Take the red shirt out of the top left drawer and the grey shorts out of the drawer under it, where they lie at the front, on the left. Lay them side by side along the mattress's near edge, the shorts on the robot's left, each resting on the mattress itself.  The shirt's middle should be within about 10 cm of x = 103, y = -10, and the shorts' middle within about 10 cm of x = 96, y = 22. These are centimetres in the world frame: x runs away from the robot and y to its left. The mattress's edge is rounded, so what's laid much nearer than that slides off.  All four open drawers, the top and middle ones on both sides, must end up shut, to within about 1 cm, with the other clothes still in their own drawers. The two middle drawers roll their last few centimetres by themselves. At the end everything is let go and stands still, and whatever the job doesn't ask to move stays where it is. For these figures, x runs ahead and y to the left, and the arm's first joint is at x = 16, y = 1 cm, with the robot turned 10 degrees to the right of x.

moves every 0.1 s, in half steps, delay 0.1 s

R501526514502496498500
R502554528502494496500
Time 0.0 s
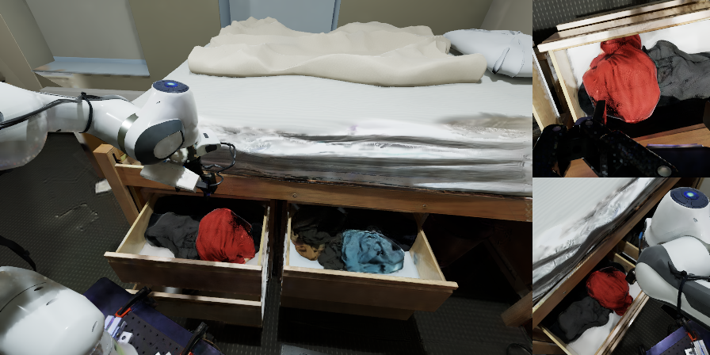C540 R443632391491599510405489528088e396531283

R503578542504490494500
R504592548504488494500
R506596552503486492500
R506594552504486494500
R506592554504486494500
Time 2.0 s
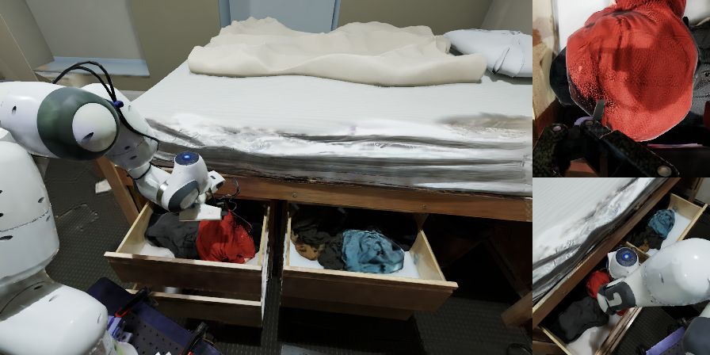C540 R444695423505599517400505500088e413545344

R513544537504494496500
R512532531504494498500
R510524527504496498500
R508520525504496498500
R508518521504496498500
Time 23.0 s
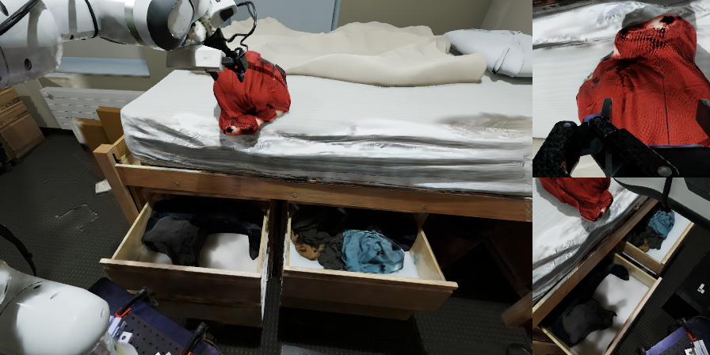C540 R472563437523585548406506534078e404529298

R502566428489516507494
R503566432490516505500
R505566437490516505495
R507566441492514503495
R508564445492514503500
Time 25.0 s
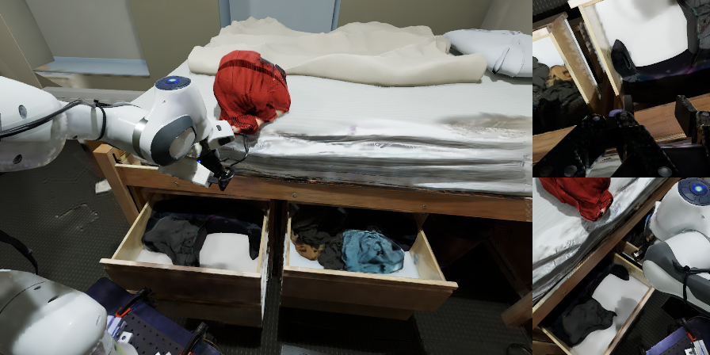C540 R460629397508598519409499541041e400531283

R523562462496514498493
R523562464494514498495
R525564464494514498500
R527566466494512500495
R530570468494512500494
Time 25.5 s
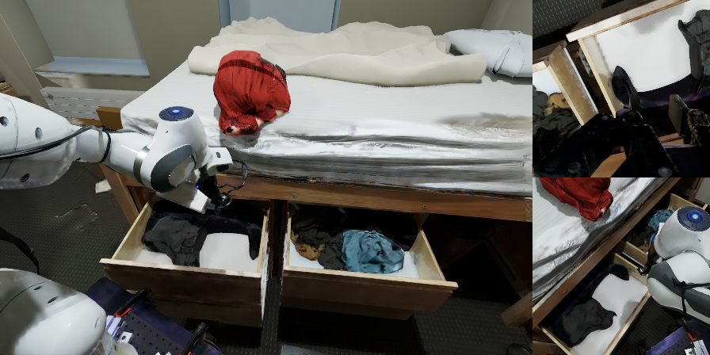C540 R457645387505599514410498543031e400531284

R530570470494512498495
R530572470492512499494
R530572470492510499494
R532572469492510499495
R532572469492510499494
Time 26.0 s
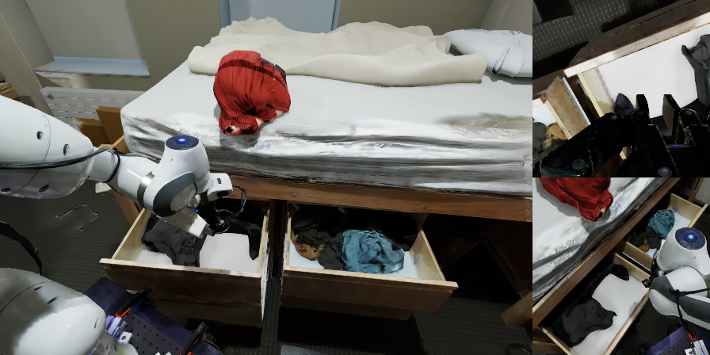C540 R454662378500600506412497547020e403530290

R532574469492508499494
R532576469492508499494
R534578469494508500494
R534578471494508500494
R532580473494508500500
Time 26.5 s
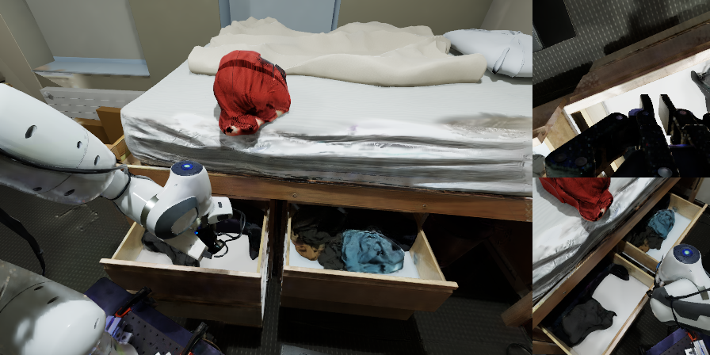C540 R452676369498600500412498548010e406530298

R530582478494508500500
R529586482494508500500
R529588486494508500500
R531594492494508498494
R536598497496506496494
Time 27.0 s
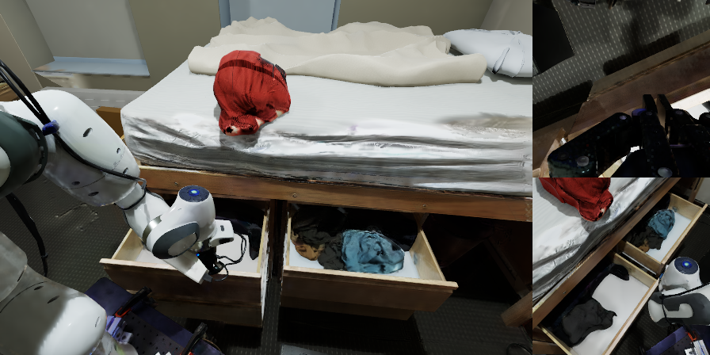C540 R450693360493600496414496551006e413533316

R536600503496504494495
R539604511496504494500
R542608519498504494500
R540612525500504496500
R539616531502506496499
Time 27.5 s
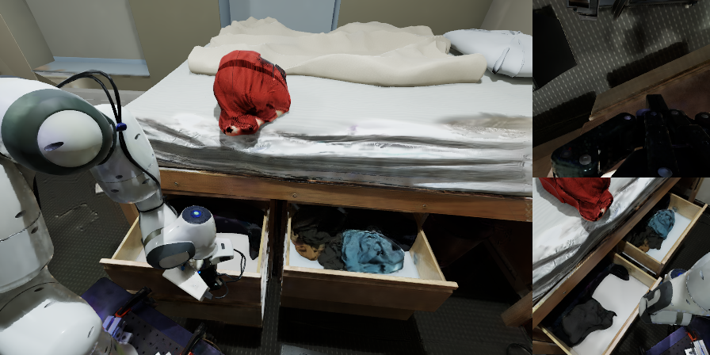C540 R450708357494600493414498551001e420540333

R537620537504506498499
R535620541506506498499
R534598553508506495499
R535576563508508495499
R534550574509508493499
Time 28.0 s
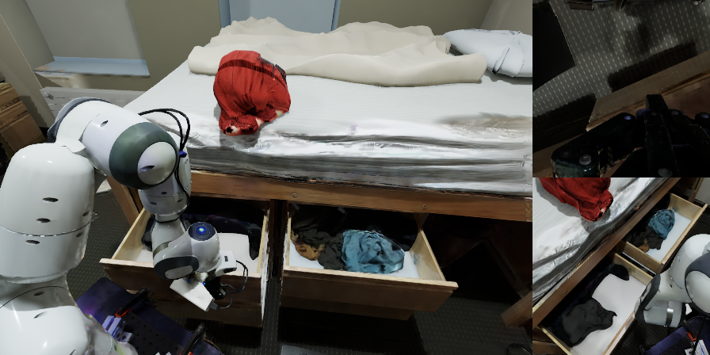C540 R451726358495600493414499550001e436555345

R534530582511506491499
R535518584511508491499
R533512584511508491499
R534514598513504489499
R535518612517500487499
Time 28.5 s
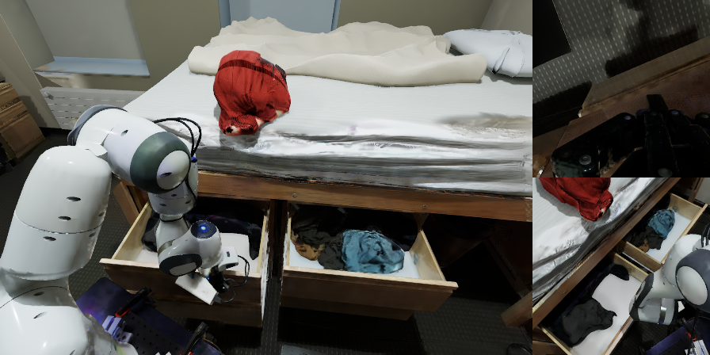C540 R453728367498600497413499549001e439560349

R534524622519498486499
R535528636521494486499
R536530648523492486499
R536532652523488486499
R538532649525488486499
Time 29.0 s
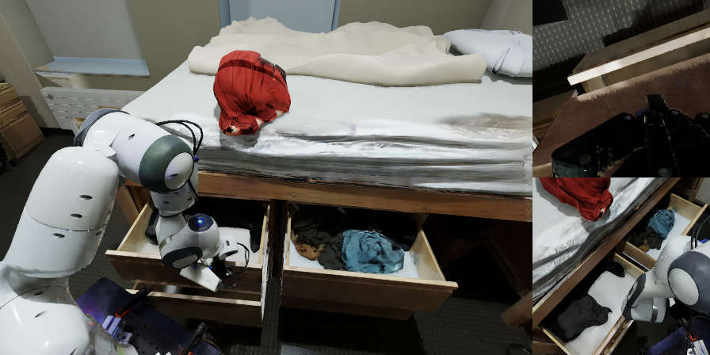C540 R455729384505600507409502542001e439565353

R538532646523488486499
R539530641523488486499
R539530637523488486499
R539530637523488486499
R539532637523488488499
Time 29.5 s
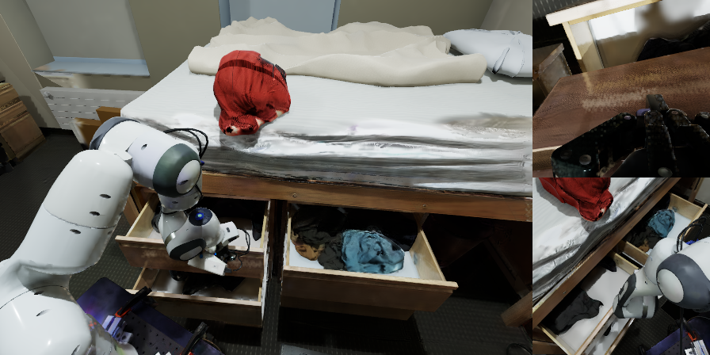C540 R458732403511598518405504532001e440572358

R541536637523490488499
R543538639525492488499
R545540639525494488499
R545548635525498488499
R546554631525500488499
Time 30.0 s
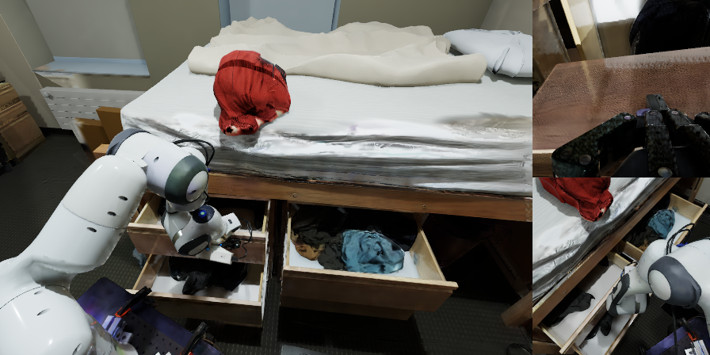C540 R460736422514595529404506526001e441582362

R546558627525502490499
R546562623525504492499
R548564621525506492499
R549564618525508492499
R552560620526512494499
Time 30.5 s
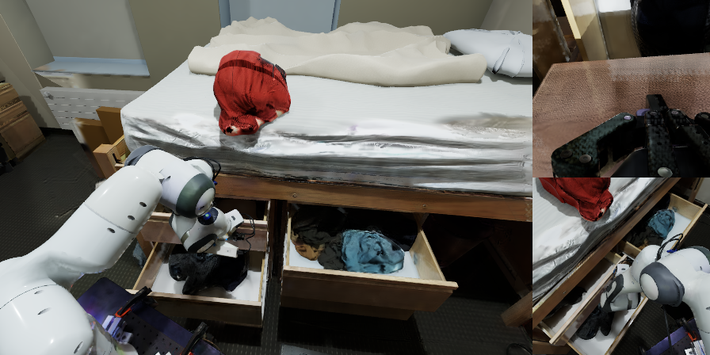C540 R464744439517590539403508525001e442597366

R552558622528516496499
R554552622528520498499
R548540597524518498499
R547532591524520502499
R547526583522522504499
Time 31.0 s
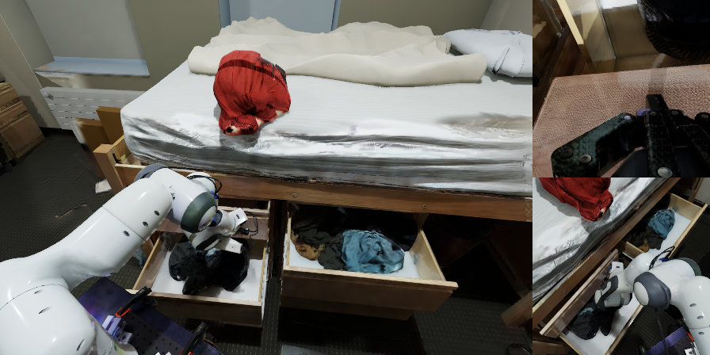C540 R468751454521586547405506531001e441612369

R546522579522522504499
R544520571520520504499
R539520561516518505499
R534520549514516505499
R530518544510512505499
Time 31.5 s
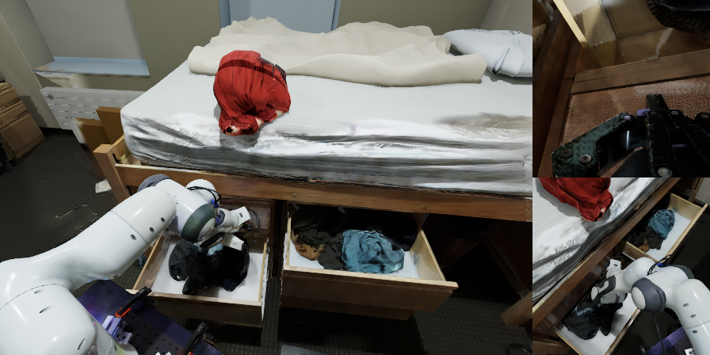C540 R472753464524581553408501539001e439621369

R527516540508510505499
R525512538506508504499e478536506
R525510536504508504499e476532506
R523510534504506504499
R520510530504506502499
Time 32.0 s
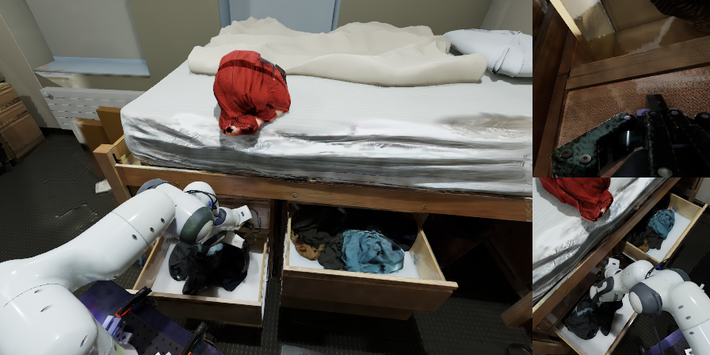C540 R473753468524581554409499541001e437624370

R522510522504506502499
R523512516502506502499
R523512512502506502499
R523510510502506502499
R523510510502506502499
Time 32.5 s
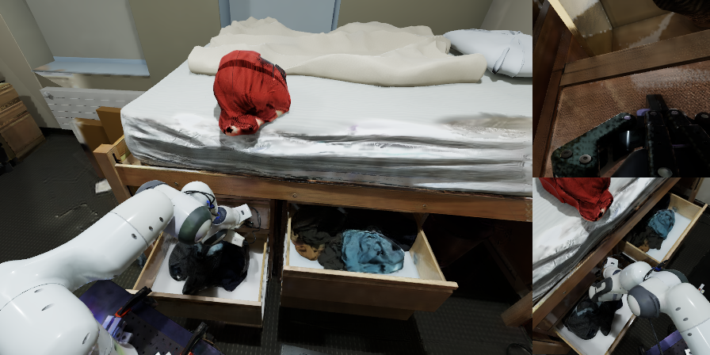C540 R473754470524581554409499541001e435625370

R519506511
R515502511
R509498511
R505494512
R501492512
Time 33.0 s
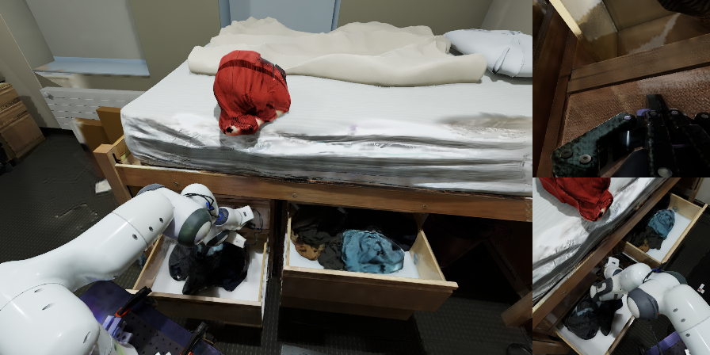C540 R475756469525581554410498544001e435628370

R499490512
R499490512
R499490512
R481492487496494500514
R465494463490490501510
R447496440484486501508
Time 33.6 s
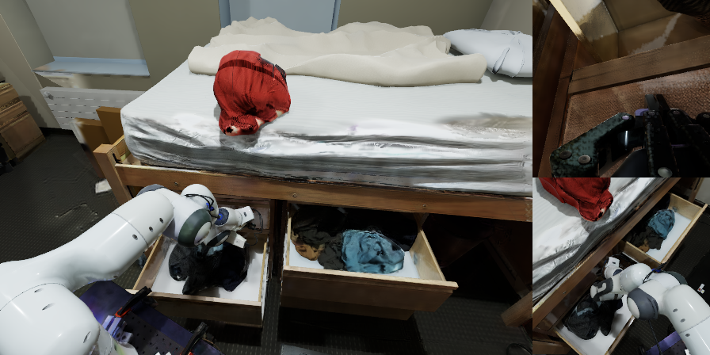C540 R475756469524581553410498543009e435627370

R428500425480484504513
R419500414476484504516
R415500410474482504513
R409504417472482502520
R406508425472482504517
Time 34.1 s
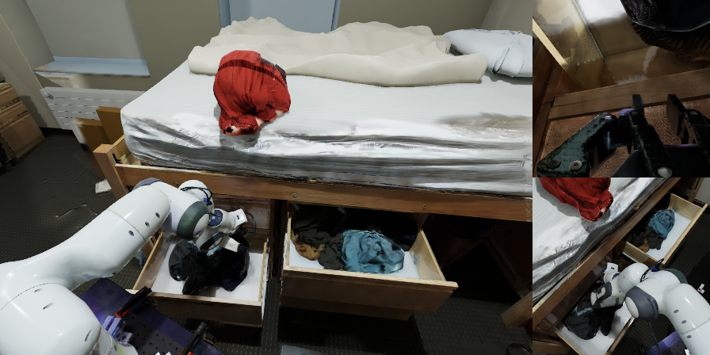C540 R462760461517586547407500536030e432622372

R404510431470482504514
R403512435472484504522
R405512437472484504518
R407514439472486506518
R413514439472486506528
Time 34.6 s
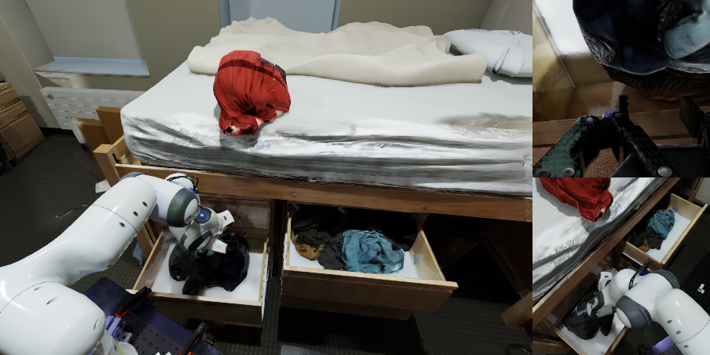C540 R443766456510592537403501525061e423618376

R423510442476488504518
R435506445478490504517
R448504448480494504508
R458500451482496503500
R468496454484498503509
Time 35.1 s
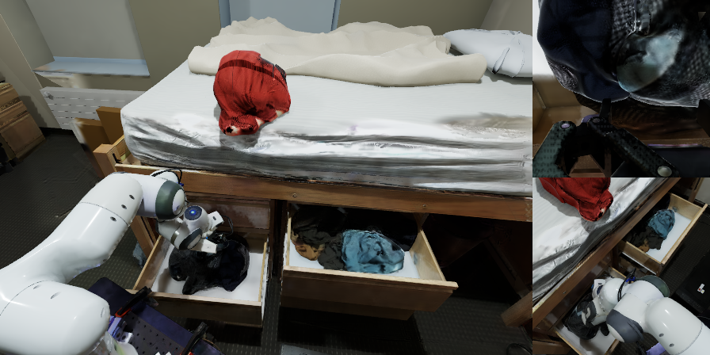C540 R430770452506596528402501518079e414618378

R474494456486498503509
R479492458488500503508
R481492459490500503500
R481492459490500503500
R481494457488500503500
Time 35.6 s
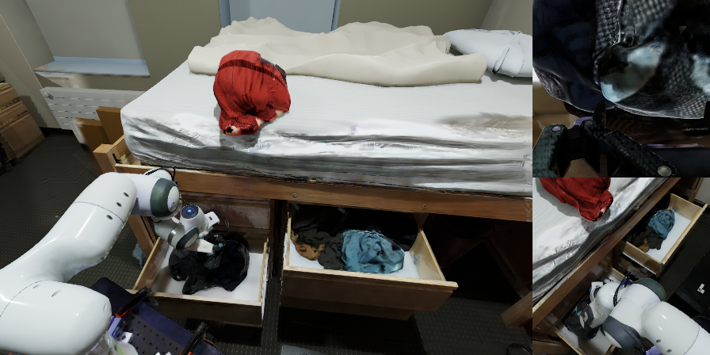C540 R426771451504597525401501515088e410617379

R483494457488500503500
R487492461490502503500
R493488464492502503500
R497488466494502502500
R499488466494502502500
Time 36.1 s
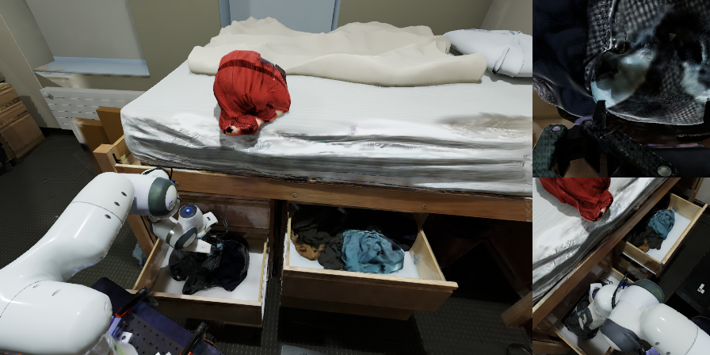C540 R424772450504597523401500514088e409617379

R499488466494502502500
R499488466494502502500
R497488466494502500500
R497492468494500500500
R496498472
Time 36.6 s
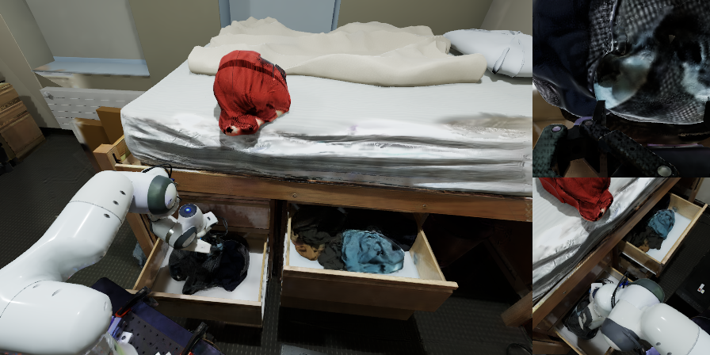C540 R424770448504598522401500516088e409615379

R494502480
R495504490
R496504498
R496504504
R498502506
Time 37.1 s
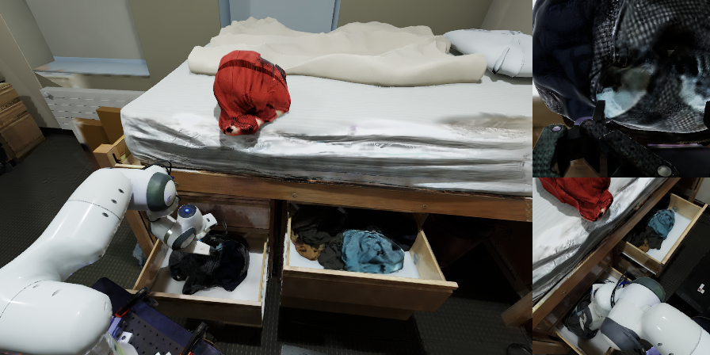C540 R424770445504598520401500515088e409613379

R498502506
R500502506
R500502506
R502502506
R502502506
R502502504
R500504504
R500504502
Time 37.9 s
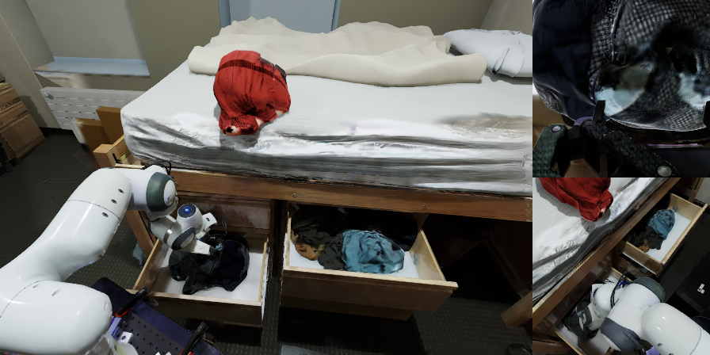C540 R424770446504598520401500515088e409614379

R500504500
R500504500
R500504500
R495524508498494500500
R487544517498488498500
R484558525498484498500
R486568527498482496500
R492570525498486496500
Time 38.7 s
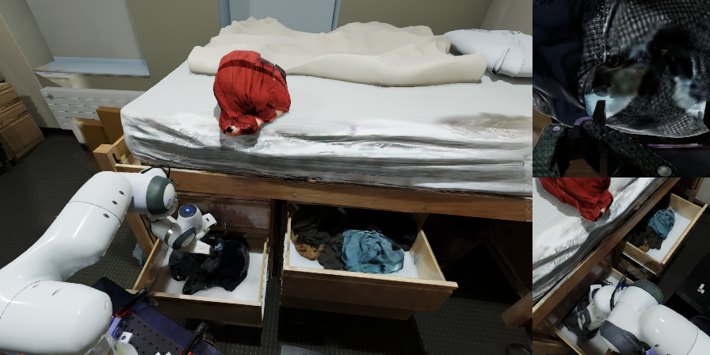C540 R420775448501598518401499510088e407619379

R500568522500490496500
R505550518500492496500
R509544515502494496500
R509540513
R509536513
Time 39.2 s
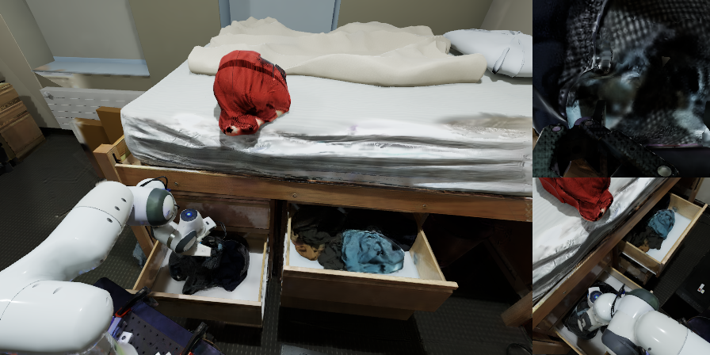C540 R420784450501598518400500507088e405629378

R509530509
R507526509500498496500
R507524508
R507524508
R506524506
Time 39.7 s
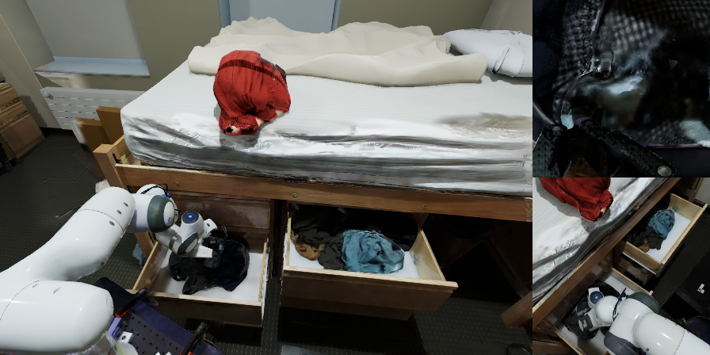C540 R420788450501598518400500505088e404634377

R506526506
R508522503
R508516503498502498460
R506510504498502498460
R506506504498502498460
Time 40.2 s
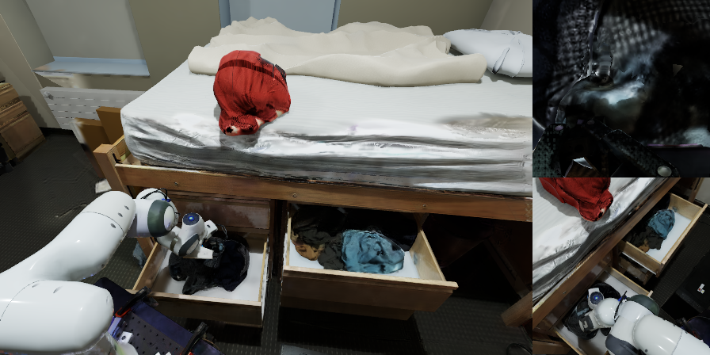C540 R420791451501599517400500505075e404638375

R506504504500502496460
R510504499500502496460
R508508493498502496460
R509508493498502496460
R509508493500502496460
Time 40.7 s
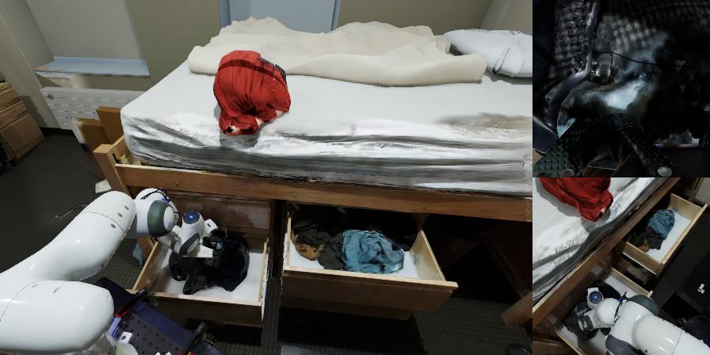C540 R419791452501599517400500505053e404638375

R509508493500500498460
R509508493
R509508493
R509508493
R509508493
R509508493
R509508493
R509508493
R509508493
R509508493
R509508493
R509508493
R509508493
R507488491
R503468492
R501450486
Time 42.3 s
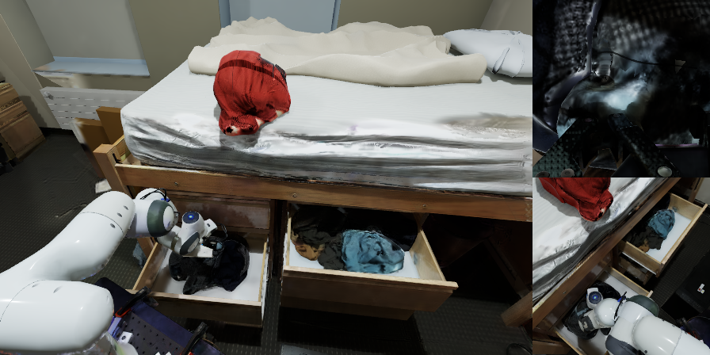C540 R419791452501599517400500505053e404636376

R499430482
R499406460504502498490
R495386440508500497490
R495362412510500497490
R498382422506498500490
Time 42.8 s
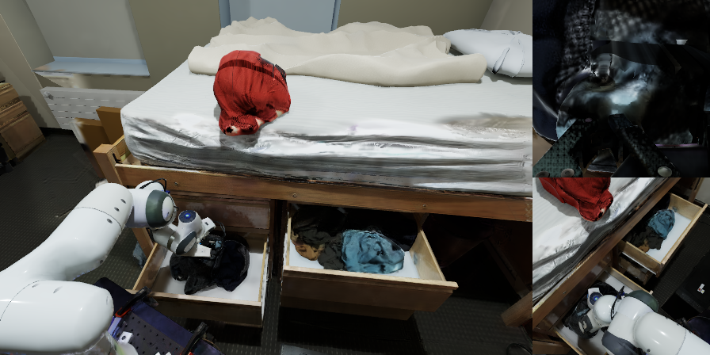C540 R419781448504598520400502507053e406626378

R497368408506496500490
R498352402508496499490
R498374420508496499490
R495360414508494499490
R496342418510494499490
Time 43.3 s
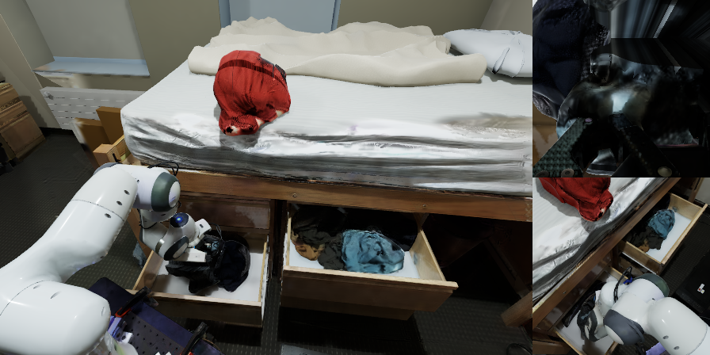C540 R420768435504597523400502508053e414609379

R493364438510494499490
R493348436510496499490
R495330442512496497490e524346454
R495356456510496497490e513370459
R497340456512498499490
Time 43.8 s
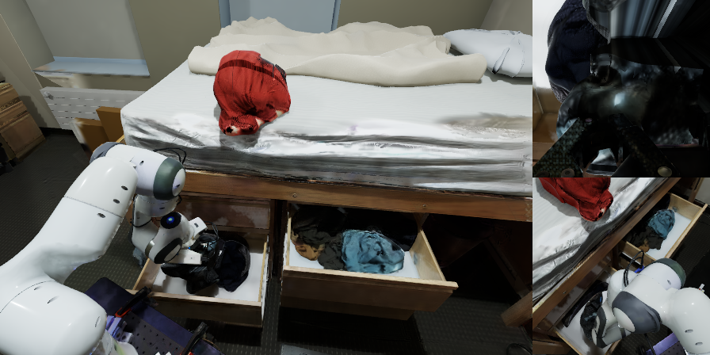C540 R420748424505596528400503507053e421591374

R497324460512500499490
R496352470512502501490e499368440
R500336470512502499490
R502322470512502499490
R502352474510502499490
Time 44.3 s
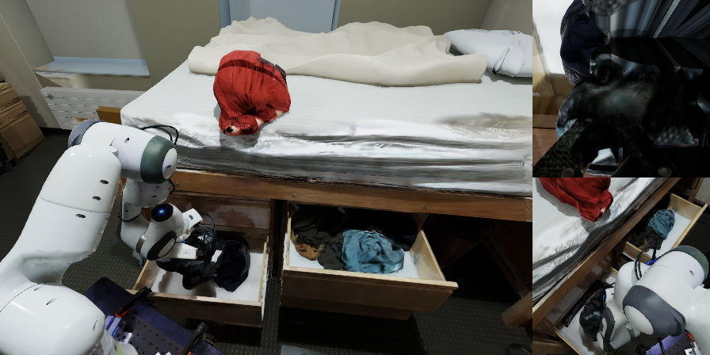C540 R421728420506595532400503509053e421572366

R502338472512502499490
R501336468510502501490
R501328466510502501490
R502360470508502499490
R500396474
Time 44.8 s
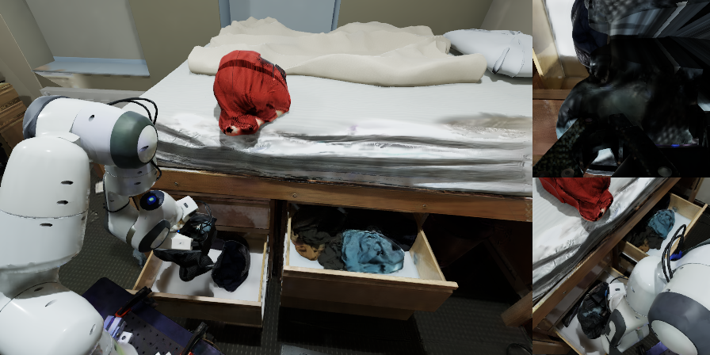C540 R422708418507593536401503511053e418556356

R496434478
R495458482
R495466490
R498468494
R500468498
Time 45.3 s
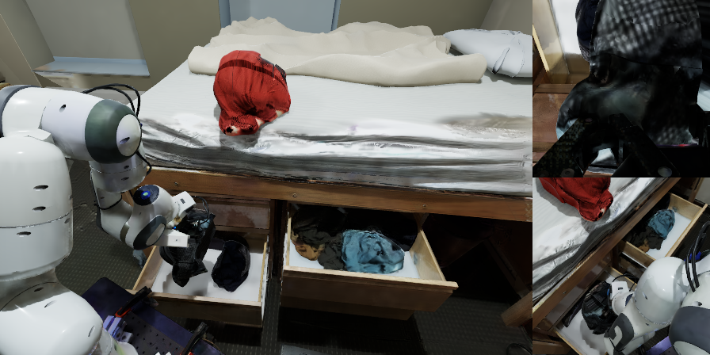C540 R421701415507593537401503511053e416548348

R502472500
R500480502
R498490502
hold
R500506500
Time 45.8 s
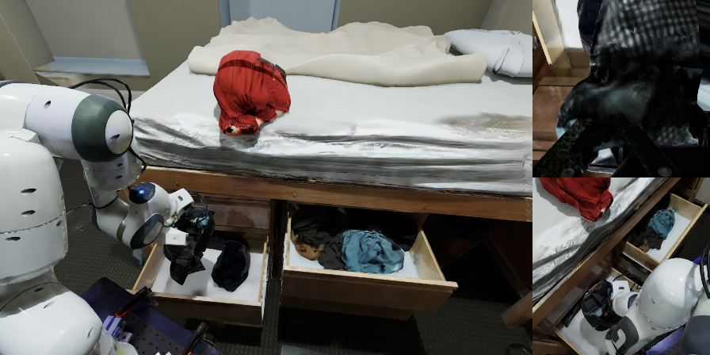C540 R421696415508592539401504511053e415546345

R502508502
R502506502
R500506504
R500506504
R500506504
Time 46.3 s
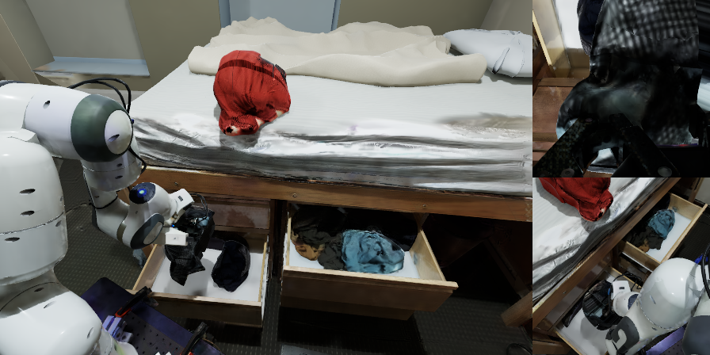C540 R422696414508592538401504511053e415546345

R500506504
R500506504
R500504504
R500502506
R500502506
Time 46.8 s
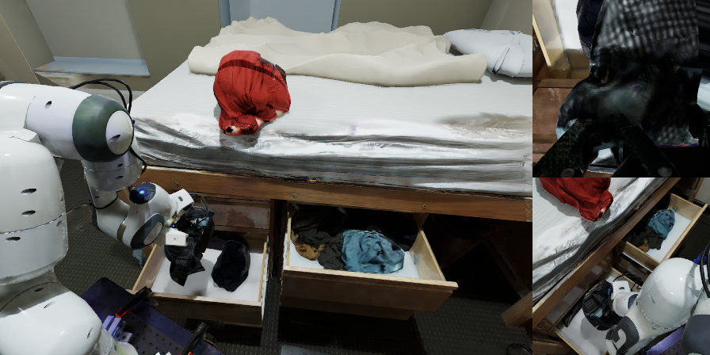C540 R421697414507592538401503511052e415546345

R502500504
hold
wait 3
R500462500
R500426500498498500490
R498378498
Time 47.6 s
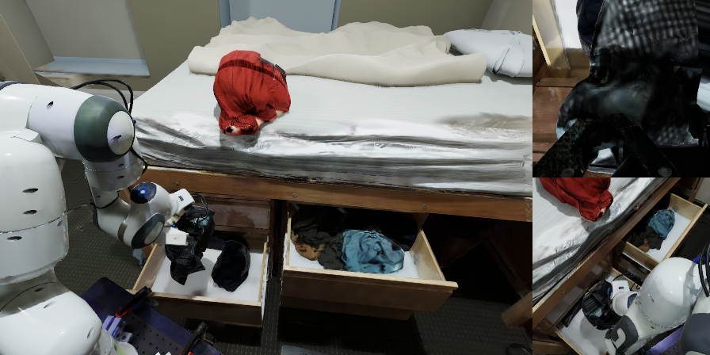C540 R422696415507592538401503511052e413544341

R496338494496500500490
R495312486
R494354474
R493356466498502498490
R491358465496504500490
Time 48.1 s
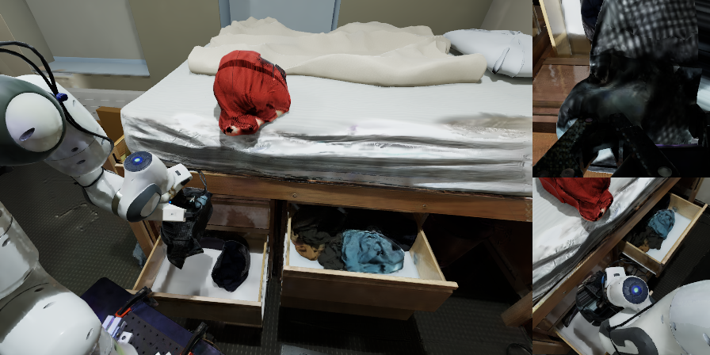C540 R422673419506593537400503509052e403533322

R490344471494504502490
R490326477496504502490
R492316481
R495314484
R495318486
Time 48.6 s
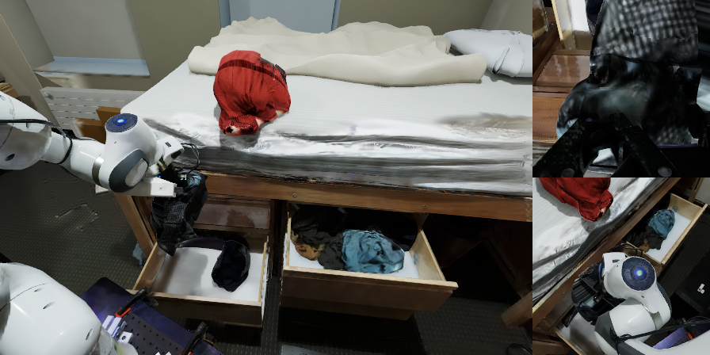C540 R421645417506594534400503509052e390530296

R497322492
R498326496502504500490
R498328502504504500490
R498328506506502500490
R497330510506502500490
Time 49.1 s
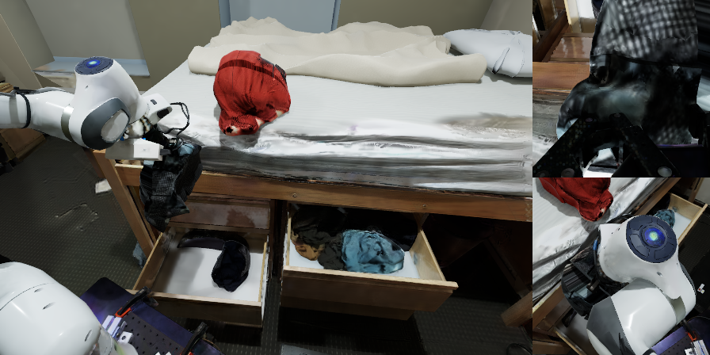C540 R421610417507593537401503510052e382534279

R497330512506502502490
R497330514506502502490
R497330514506502502490
R497330516506500502490
R495330518506500502490
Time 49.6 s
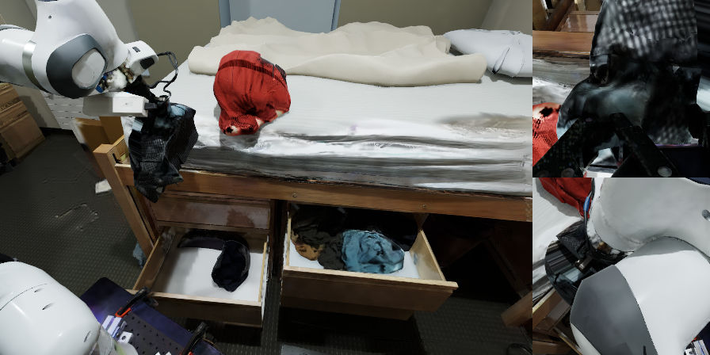C540 R421579418508590542401504511052e381535275

R494330525506500502490
R495330533506500502490
R494336551506500502490
R495340569508500503490
R496354597508498503490
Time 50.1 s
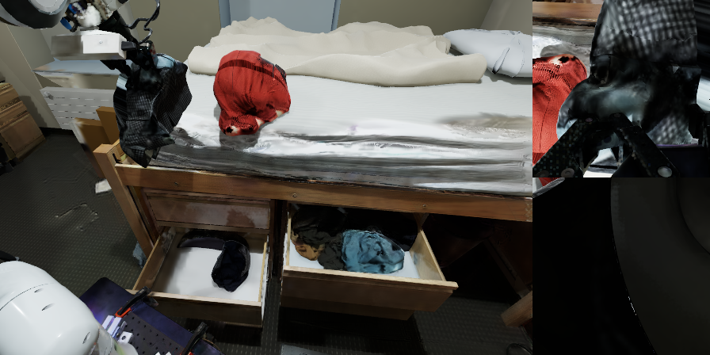C540 R420548420510587548401504512052e383533280

R493364621510498505490
R492398631510498505490
R490426633508498505490
R492446627506496506490
R490462625508496505490
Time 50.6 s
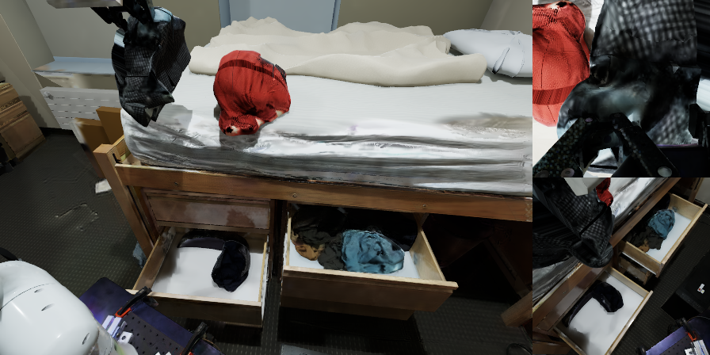C540 R420530438510584554401504512052e391530295

R490470625508496505490
R490476625510498505490
R488478629512498505490
R486480631514496505490
R484482634516496505490
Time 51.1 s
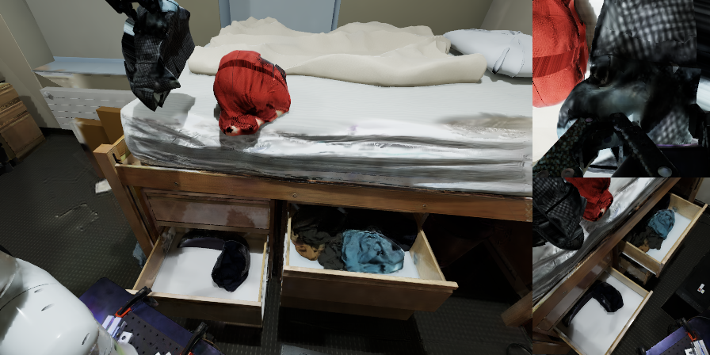C540 R419528454510582556401503512052e397530309

R484486634517496507490
R484492634517496507490
R484496632515496507490
R488514625515496507490
R491528619513496507490
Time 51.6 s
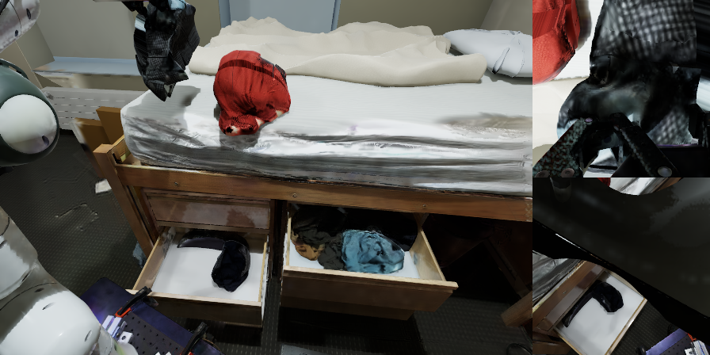C540 R420529472510579561401503512052e404534324

R495540611512496505490
R498552598510496505490
R499560588510496503490
R500566578510496503490
R500572572508498503490
